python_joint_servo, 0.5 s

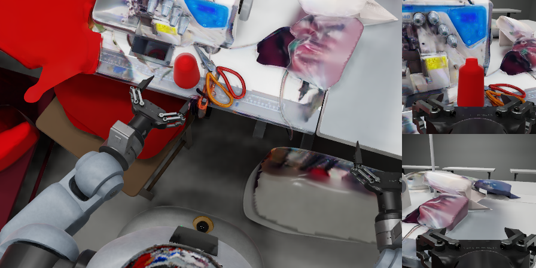R joints -92 75 59 116 18 -13 -33, 428 -342 117, 93 24 -26, 26 -97 1, 103. L joints 88 -56 -17 -129 -28 24 -17, 426 155 85, 87 -24 -42, -26 -97 0, 103. Camera 129 -4 1173, 18 5 -98, 28 -96 0
right.servo_j([-1.614, 1.310, 1.035, 2.030, 0.322, -0.220, -0.581])
right.gripper.move(0.103)
left.servo_j([1.541, -0.980, -0.298, -2.255, -0.497, 0.420, -0.290])
left.gripper.move(0.103)

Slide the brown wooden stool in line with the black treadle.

left.servo_j([1.864, -0.888, -0.403, -2.284, -0.462, 0.163, -0.247])
